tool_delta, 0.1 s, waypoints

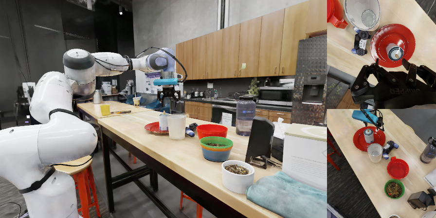R 30 145 974, 1 100 4, -95 -1 32, 82. Camera 289, -1 16 99, 100 4 0

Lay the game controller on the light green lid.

R501442512498492454500
